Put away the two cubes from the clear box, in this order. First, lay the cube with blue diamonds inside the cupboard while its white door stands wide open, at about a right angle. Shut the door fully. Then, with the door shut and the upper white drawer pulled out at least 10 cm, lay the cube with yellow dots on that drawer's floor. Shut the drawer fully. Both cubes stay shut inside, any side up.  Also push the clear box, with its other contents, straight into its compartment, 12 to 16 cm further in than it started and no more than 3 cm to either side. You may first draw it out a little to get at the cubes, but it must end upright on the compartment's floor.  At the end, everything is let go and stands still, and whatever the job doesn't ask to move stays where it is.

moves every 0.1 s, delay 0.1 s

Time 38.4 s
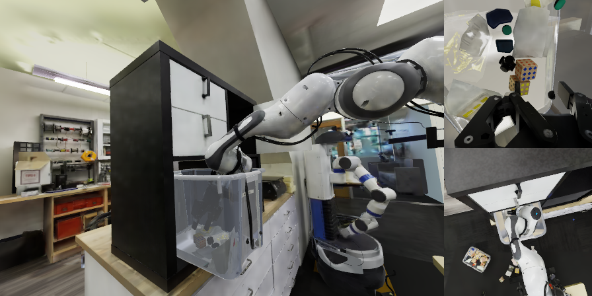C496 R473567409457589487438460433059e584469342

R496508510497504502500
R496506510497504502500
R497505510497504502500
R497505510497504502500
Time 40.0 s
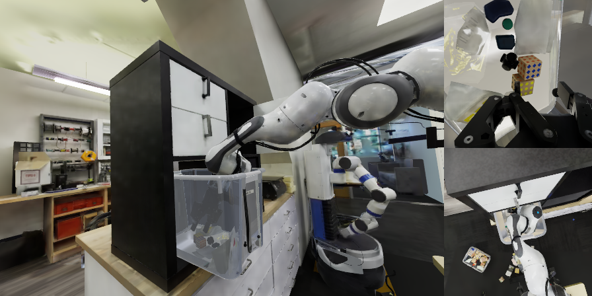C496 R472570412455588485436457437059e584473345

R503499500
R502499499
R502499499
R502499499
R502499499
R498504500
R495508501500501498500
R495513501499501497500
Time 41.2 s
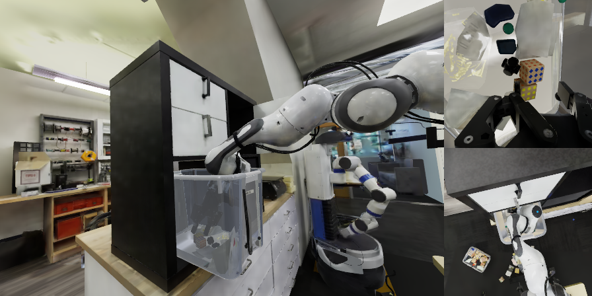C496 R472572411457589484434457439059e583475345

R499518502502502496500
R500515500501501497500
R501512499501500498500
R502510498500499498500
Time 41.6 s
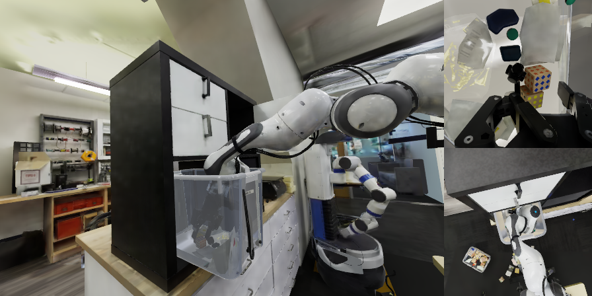C496 R473576410459590484432459440059e582478345

R504509496500498498500
R503508497
R503507498
R502506499
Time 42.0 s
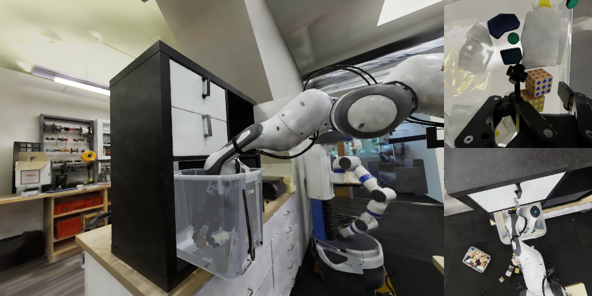C496 R473577409460590483432459440059e582478345

R501506500
R501505500
R501505500501498499460
R501505500501499500460
R500504499500499500460
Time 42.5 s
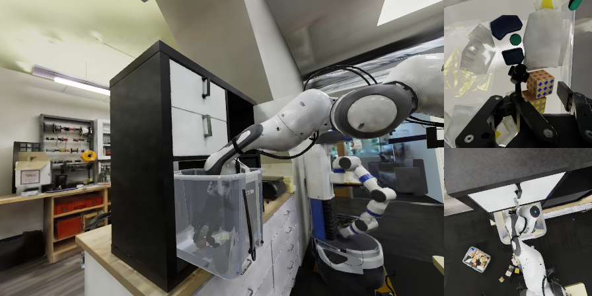C496 R474578409461591483432460439052e582478345

R499503500500499500460
R498502501500499501462
R498501501500500501466
R498501501500500501466
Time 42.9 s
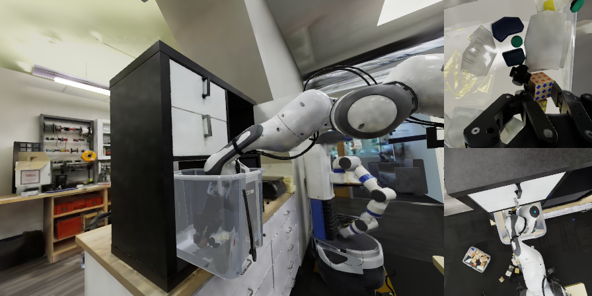C496 R474578409462591483432460439035e582478345

R498501501500500501466
R499501501
R499501501
R499501501
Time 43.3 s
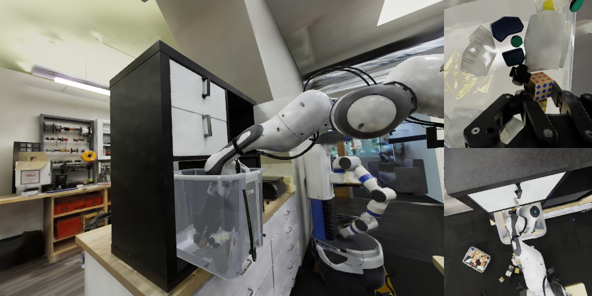C496 R474578409461591483432459439035e582478345

R499501501
R499501501
R499501501
R499501501
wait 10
R504497492497497502490
R508493483495495504490
R510485481494495505490
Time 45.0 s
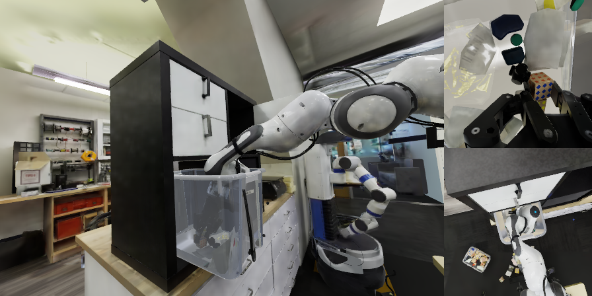C496 R474578409460590483433459438035e582478345

R512476479494496504490
R514468478496497502490
R515461477497498502490
R516454478
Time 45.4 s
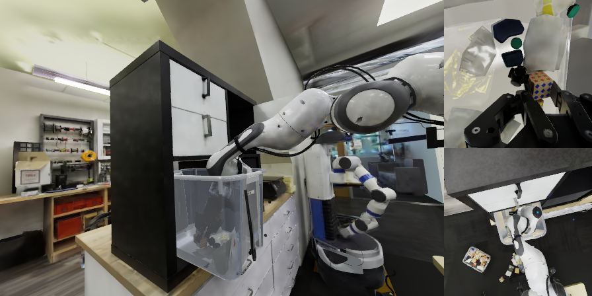C496 R475576407458588479437455436033e584474346

R517451479499500502490
R517447479501501503490
R516445477502502503490
R512447481504503506490
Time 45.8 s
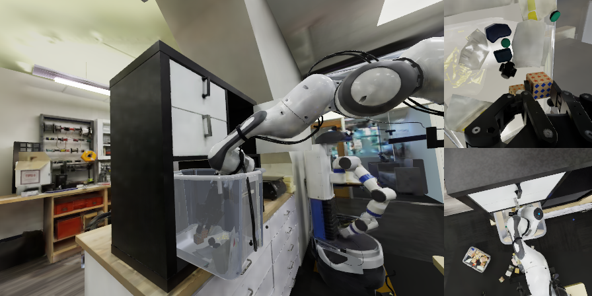C496 R476567406456588481438455436033e586466344

R509451486506504508490
R509458492508505509490
R509464496509505509490
R511469498509505508490
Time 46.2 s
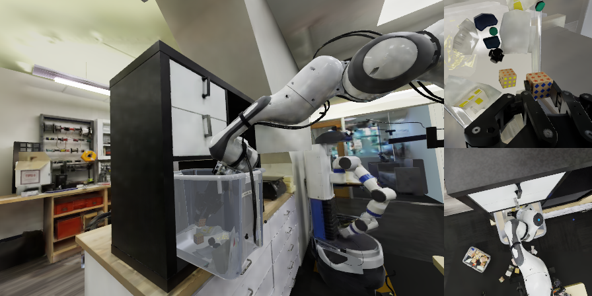C496 R474557406448585491439456434033e589457339

R513471499509505508490
R516468500510504507490
R518464501510503506490
R521458500509500503490
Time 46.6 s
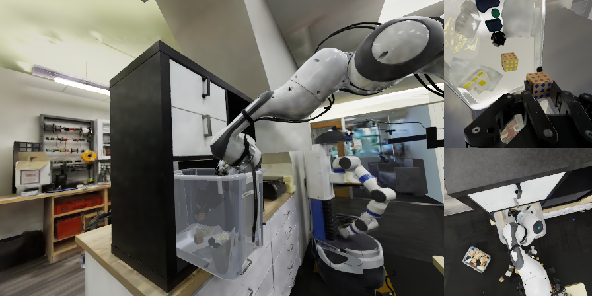C496 R474551411441581506439460432033e591452337

R523454499507497501490
R525451494504495499490
R528449491502494496490
R531449486499495495490
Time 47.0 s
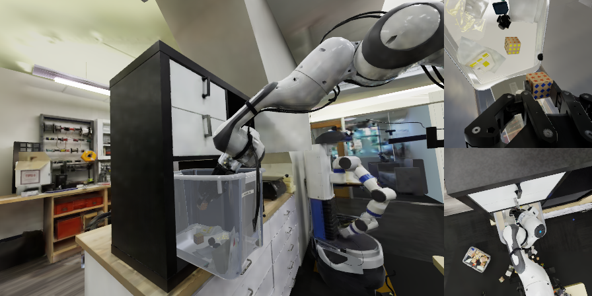C496 R476543414440579511440465428033e594447335

R533450482496496494490
R537451482493498495490
R541452483492499495490
R547452490491500495490
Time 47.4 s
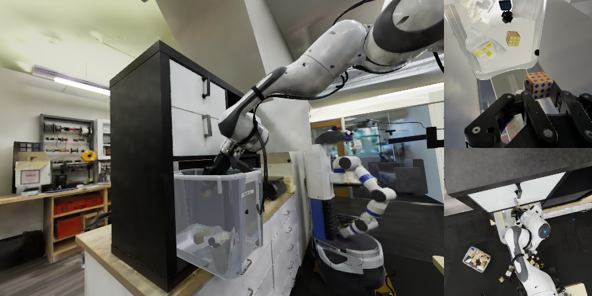C496 R481531414442581509443468425032e599441333

R551453496490501495490
R554453503489502496490
R554454509489502496490
R553456514489503496490
